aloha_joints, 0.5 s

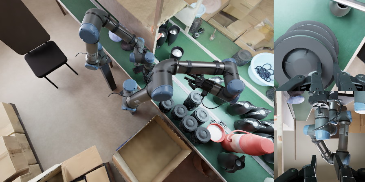R joints -133 -119 -60 -167 123 7, 303 -519 498, -22 95 -20, -97 -23 -1, 32. L joints -139 -105 -116 -48 92 13, 236 -212 155, 3 2 -100, -89 -45 -3, 21. Camera -242 -622 1361, 23 27 -94, 76 -65 0
[-2.435, -1.836, -2.030, -0.841, 1.612, 0.233, 0.24, -2.327, -2.071, -1.052, -2.910, 2.151, 0.116, 0.36]

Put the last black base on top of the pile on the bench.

[-2.455, -1.887, -1.993, -0.827, 1.612, 0.211, 0.00, -2.327, -2.071, -1.052, -2.910, 2.151, 0.116, 0.36]
